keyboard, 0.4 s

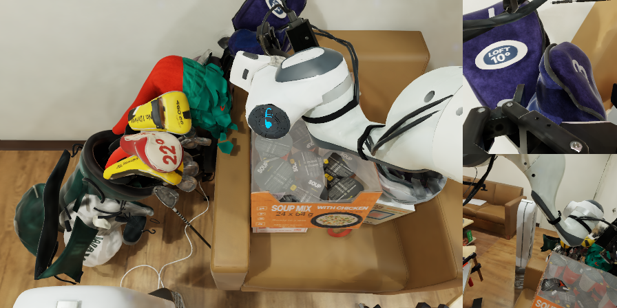R 113 576 587, 16 41 90, 50 75 -43, 89. Camera 906, 0 89 45, 100 0 0

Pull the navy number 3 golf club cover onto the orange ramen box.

> f1 w1
